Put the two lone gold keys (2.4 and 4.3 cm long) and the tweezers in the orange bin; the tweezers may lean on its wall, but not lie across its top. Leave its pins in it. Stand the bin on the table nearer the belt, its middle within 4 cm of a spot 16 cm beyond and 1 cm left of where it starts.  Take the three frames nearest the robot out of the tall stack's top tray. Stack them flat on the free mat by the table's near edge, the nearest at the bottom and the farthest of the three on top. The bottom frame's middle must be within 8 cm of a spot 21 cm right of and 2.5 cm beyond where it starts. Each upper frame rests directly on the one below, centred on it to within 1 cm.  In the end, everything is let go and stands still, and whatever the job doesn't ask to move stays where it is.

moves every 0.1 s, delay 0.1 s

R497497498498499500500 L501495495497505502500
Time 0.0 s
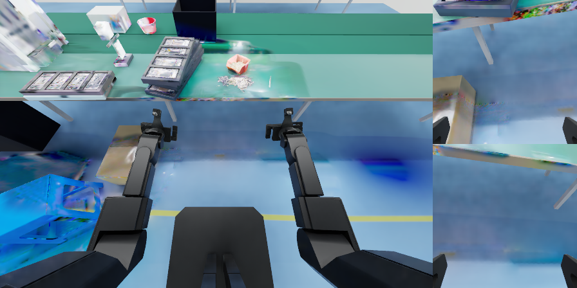C561 R574629349510553584599484498099e578607231 L436631348492555583599517499099e429606231

R497493497496499500500 L501490490494509505500
R492484497496497500500 L497480488494513508500
R489481496495496500500 L499478485493515509500
R488478496495496500500 L500478484492516510496
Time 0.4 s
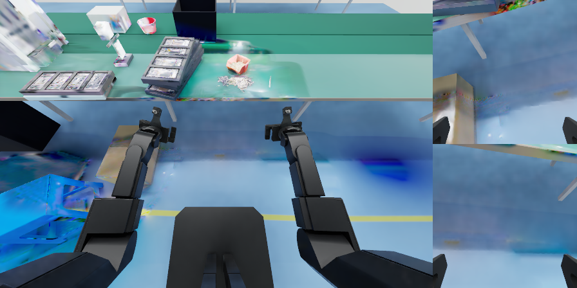C561 R571628346508561579599485502100e578607232 L437627345500563578596522483099e422603231

R488476497495496500500 L503479483492516509496
R488474499495496499500 L501478485493516509495
R489472500496496499500 L502476486493516509500
R489473500496496500500 L500475488493515510500
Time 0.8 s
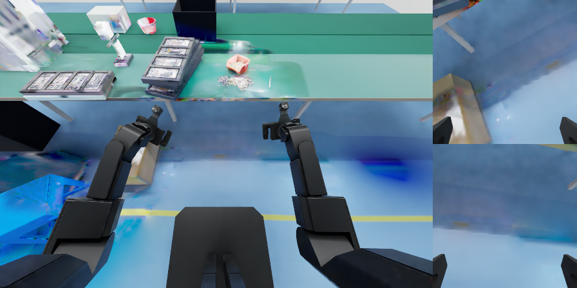C561 R565623343503571570599486509100e578606234 L439621336510574566586527457094e410598231

R490475499495496500500 L501473491494516509500
R490475499495496500500 L501474490494516509500
R490474499496496500500 L499476489493515509500
R489475498495496500500 L500476489494516509494
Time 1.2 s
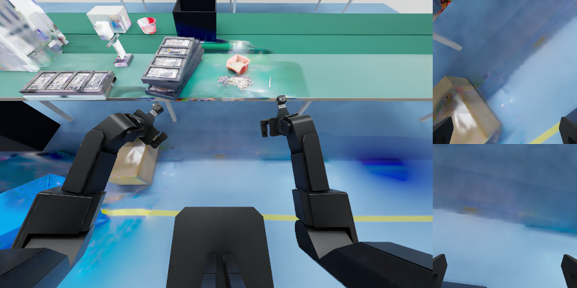C561 R560617340499579561598489516100e578606238 L440613330516583553571527435093e400590236

R488476498495496500500 L500477489494516509494
R487476499495495500500 L499478488493515509487
R487477498495495500500 L500478489493515510490e468458525
R488477499495496500500 L500478489493516510495e467452527
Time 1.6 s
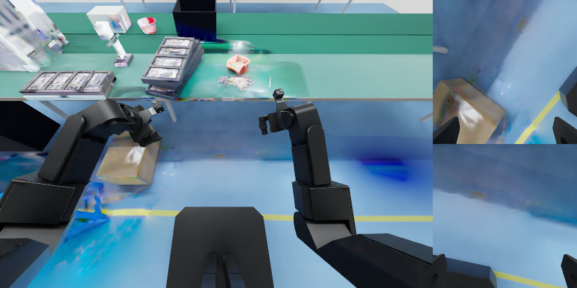C561 R556611336496587550597491524100e581602245 L442605324519591538552524418079e392581243

R486477498495496500500e594440550 L494478487493517512500
R505479497495493489500 L499480487493515510500
R500478497495494493500 L503482487492516509500e480448527
R483480494494493499500e530441546 L498479486493516510500e478436529
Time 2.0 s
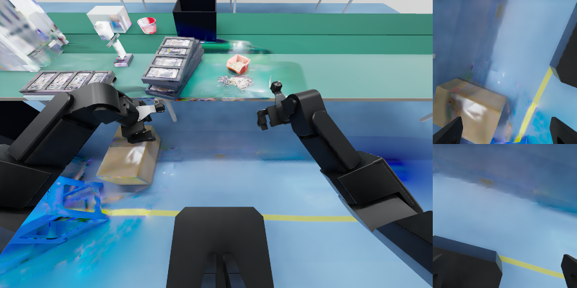C561 R551604334492592539596496528100e605584261 L443598318516596521528516405076e382564253

R486481494494493498500 L492478488493515512500
R497480498496496496500 L497481485492516510500
R494483497495497498500e509456528 L499483486493516510500
R497488497497497498500e507466519 L496487490495511508500e499455518
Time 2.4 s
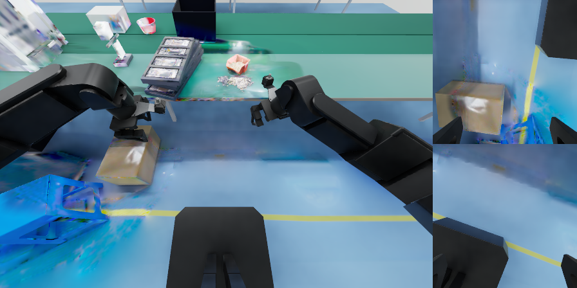C561 R543598331489596527593501536100e612566276 L444589312509599506505506400076e377542264

R503490502500498498500 L495492494497506506500e500469510
R503495500 L496496494497505504500
R501495500499500500500 L497495494498505504500
R501494501e505477510 L498495497499503503500
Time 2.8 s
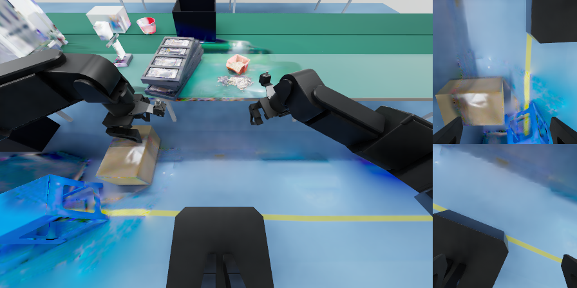C561 R542596330490597524592501538100e613559281 L443586309503600501495501400076e377531268

R501494502e505477509 L498496499
R508493504503500497500 L498499499e500490502
R506497503 L498500499e500491502
R505499502 L496498500
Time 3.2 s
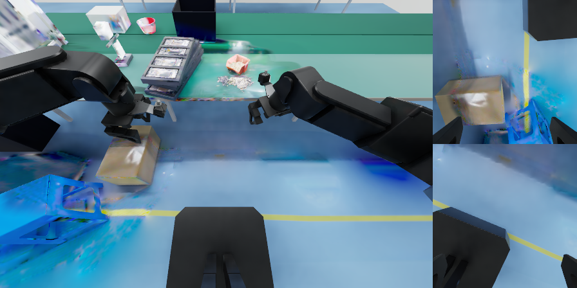C561 R541595329489597522592502539100e613553284 L444585308502600499491499400076e377528270

R505499502 L496500500
R504499501
R502499501
hold
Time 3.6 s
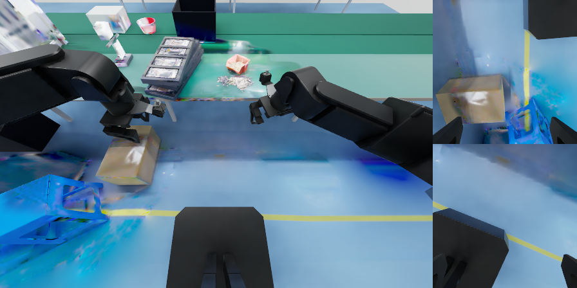C561 R542594330489597523592501538100e614553283 L443585308501600499492499400076e377527270

hold
hold
B505500500
B510501500
B515501500
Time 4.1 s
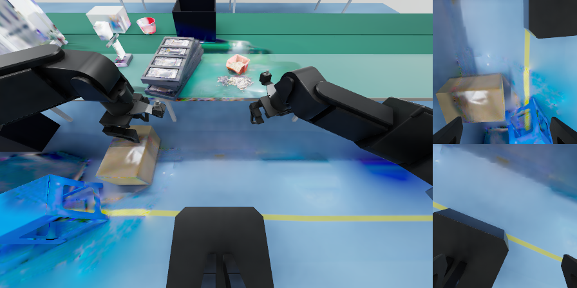C561 R542594330490597523592501538100e614553284 L443585308500600499492499400076e377527270

B519502500
B520502500
B520502500
B520503500
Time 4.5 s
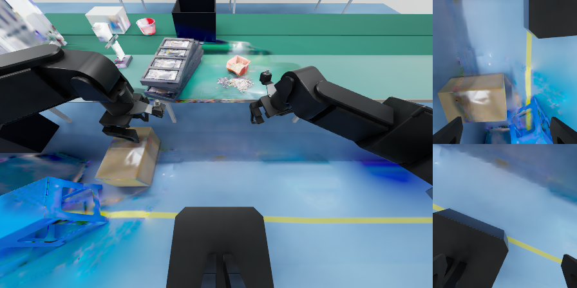C561 R543595329490597523592501538100e614553283 L443585308500600500492500400076e377527269

B520503500
B520503500
B520503500
B520503500
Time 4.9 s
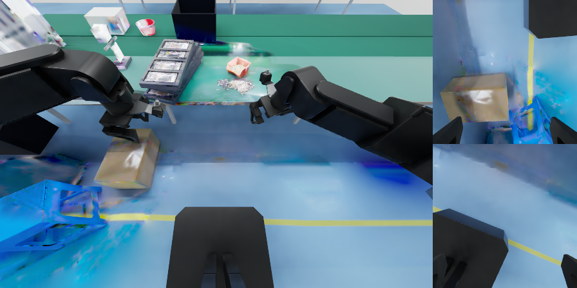C561 R543593329490597523593501537100e614552281 L443584309500600500490500401076e377526272

B520503500
B520504500
B520504500
B521504500
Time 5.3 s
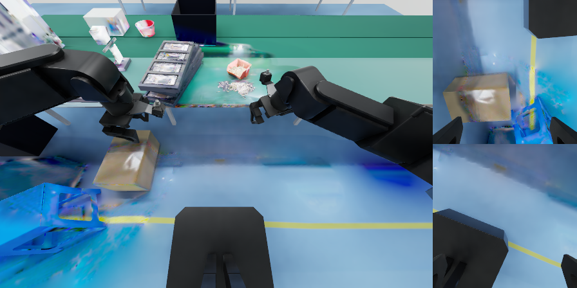C560 R544595331490597523593501538099e615554284 L444586310500600500491500400076e379528272

B521503500
B521503500
B520503500
B520503500
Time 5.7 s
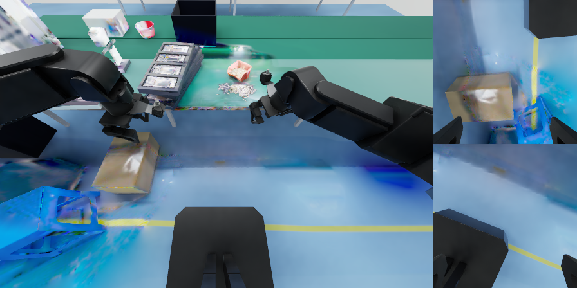C560 R545594332490597523592501538099e616553285 L445584310500600500491500400076e379526272

B520503500
B520503500
B520503500
B520504500
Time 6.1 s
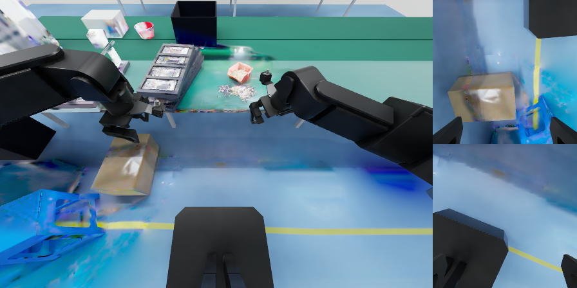C560 R544595330490597523592501538099e616554284 L444586308500600500492500400076e379528270

B520504500
B520504500
B520503500
B520503500
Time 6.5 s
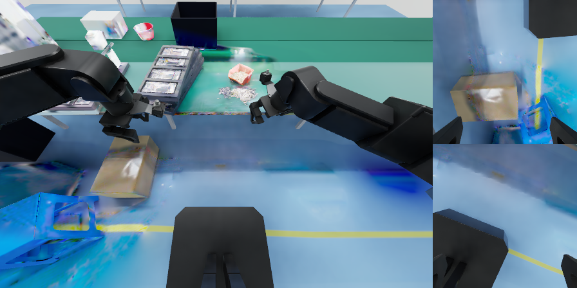C561 R544591330490597523593501538099e616550283 L444582309500600500491500400076e379524271

B520503500
B520503500
B520503500
B520503500
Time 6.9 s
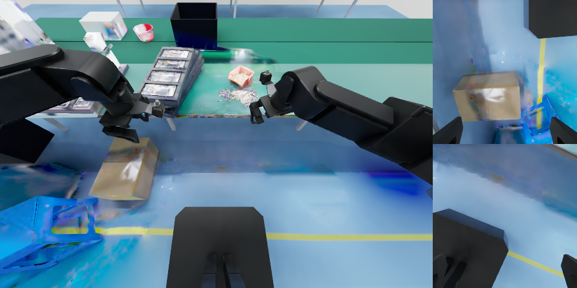C561 R544593332490597523592501539099e616552286 L444584310500600500492500400076e379526271

B521503500
B521503500
B521504500
B520504500
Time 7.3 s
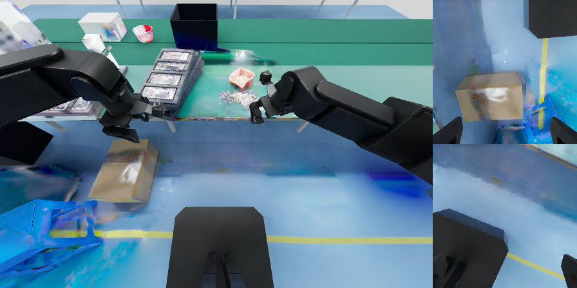C561 R543596333490597523592501538099e614555287 L443586312500600500492500400076e378528273

B520504500
B520503500
B520503500
B520503500
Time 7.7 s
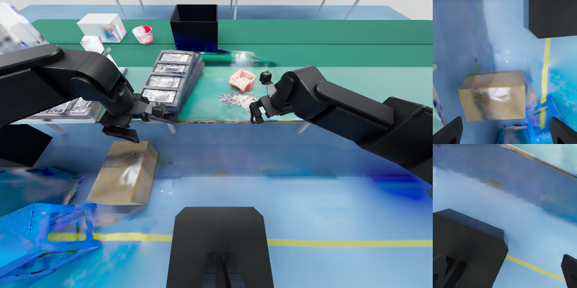C560 R542592330490597523593501538099e613551283 L442583309500600500491500400076e377524270

B520503500
B520503500
B520503500
B520503500
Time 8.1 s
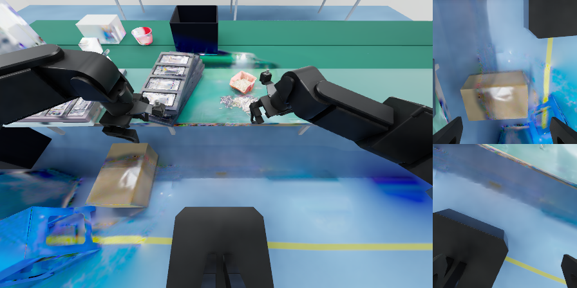C560 R544594329490597523592501538099e616553283 L444585307500600500492500400076e379526269

B520504500
B520504500
B520504500
B520503500
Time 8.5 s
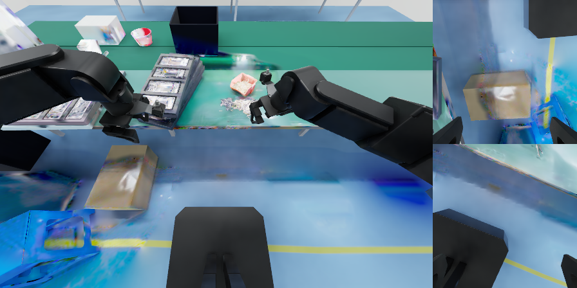C560 R544594333490597523592501539099e616553286 L444584310500600500492500400076e379526272

B520503500
B520503499
B520503500
B521503500
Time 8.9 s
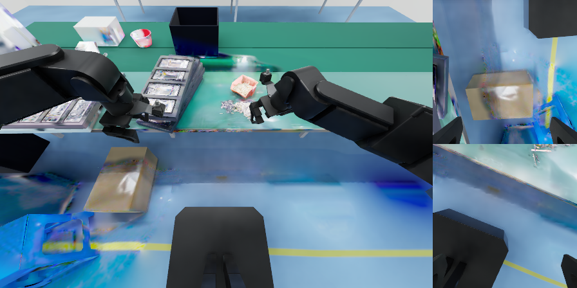C560 R540595333490597523592501538099e612553287 L441585312500600500491500400076e375527274

B521503500
B521503500
B520503500
B520504500
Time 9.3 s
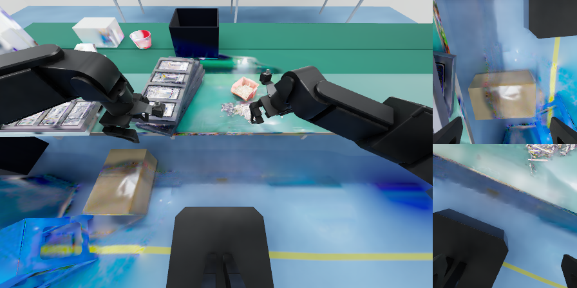C560 R544593330490597523593501537099e615552283 L444584309500600499491500400076e378526272

B520504500
B520504500
B520503500
B520503500
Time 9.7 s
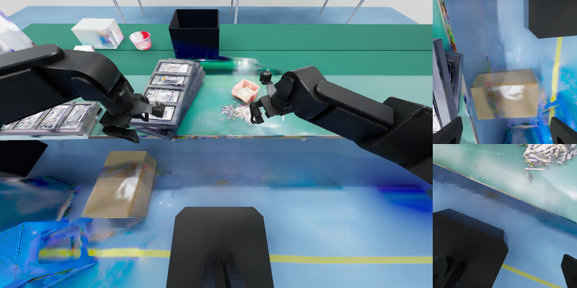C561 R544595331490597523593501538099e615554284 L444586309500600500491500400076e378528271

B520503500
B520503500
B520503500
B520503500
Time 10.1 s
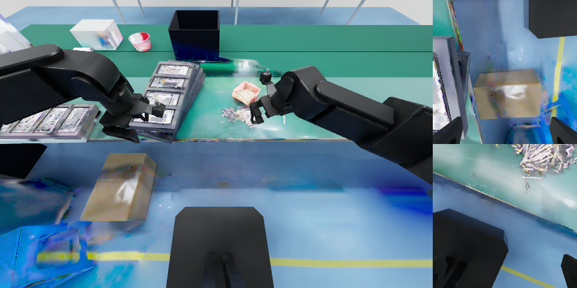C560 R542593332490597523592501538099e614552286 L443584310500600500492500400076e377526272

B520503500
B520504500
B520504500
B520504500
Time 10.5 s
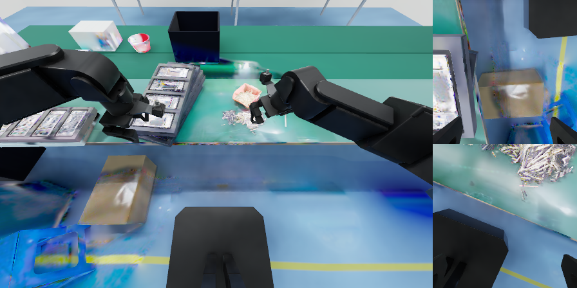C560 R545594332490597523593501538099e616553285 L445585311500600499491500400076e379527273

B520503500
B521503500
B521503500
B521503500
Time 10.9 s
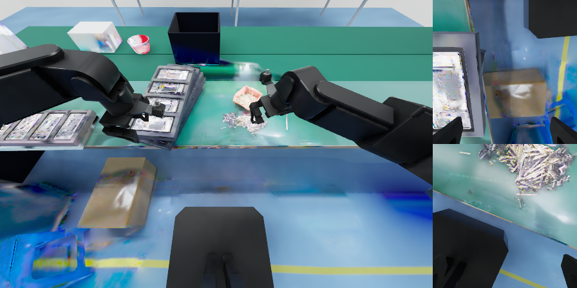C561 R543595330490597523592501538099e615553284 L444585308500600500492500400076e378527270

B520503500
B520503500
B520503500
B520504500
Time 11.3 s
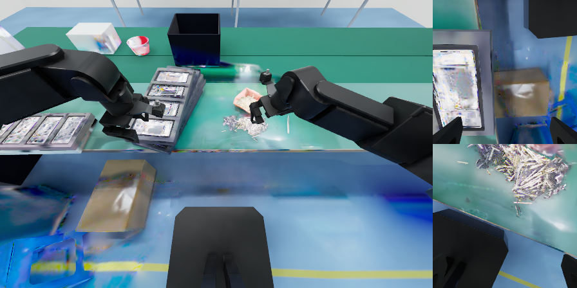C561 R540596332489597523592501539099e612554286 L440586309500600500493500400076e376528270

B520504500
B520504500
B520503500
B520503500
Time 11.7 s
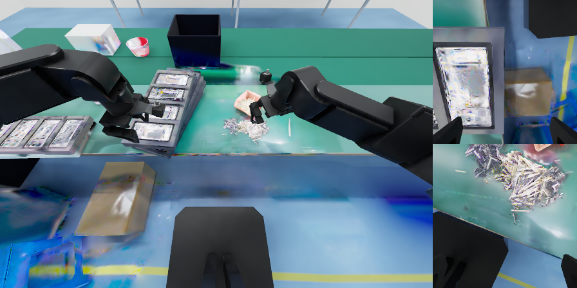C560 R543594331490597523593501537099e614553284 L443584310500600499491500400076e377526272

B520503500
B520503500
B520503500
B520503500
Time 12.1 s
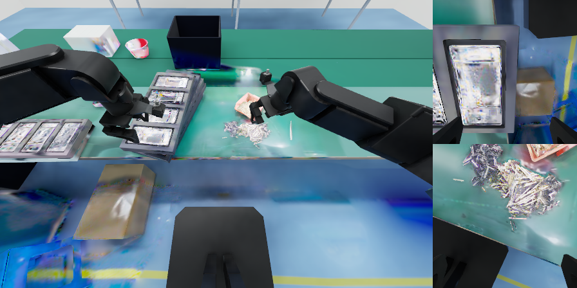C561 R539594330490597523592501538099e611553283 L439584308500600500492500400076e374526270

B520503500
B521504500
B521504500
B521504500
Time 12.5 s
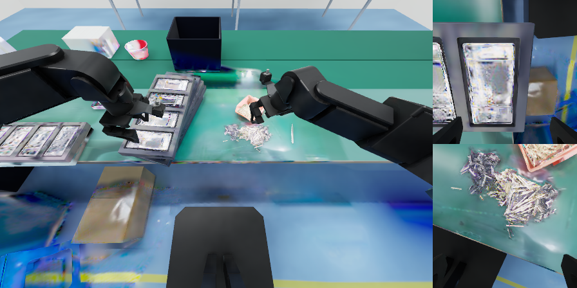C560 R544593330490597523593501538099e615551283 L444583309500600499491500400076e378525271

B520503500
B520503500
B520503500
B520503500
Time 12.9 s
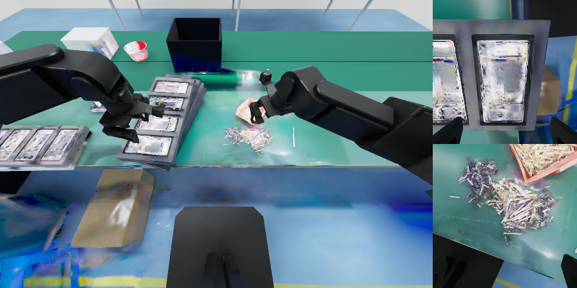C560 R542594333490597523592501538099e614552286 L443584311500600500492500400076e377526272

B520503500
B520503500
B520504500
B520504500
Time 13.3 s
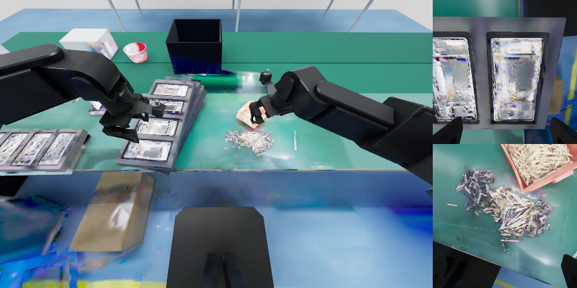C561 R545594330490597523593501538099e617553284 L445585309500600499491500400076e380527271

B520504500
B520503500
B520503500
B520503500
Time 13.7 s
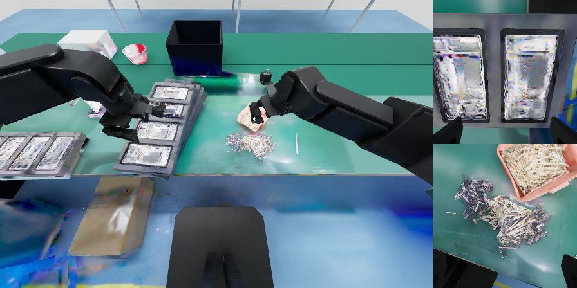C560 R545594331490597523592501538099e617553285 L446585309500600499492500400076e380526270

B520503500
B520503500
B521503500
B521503500
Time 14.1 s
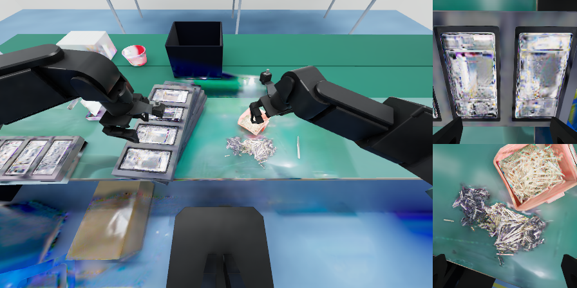C560 R544593333490597523592501538099e616552286 L445584311500600499492500400076e379526273

B521504500
B520504500
B520504500
B520503500
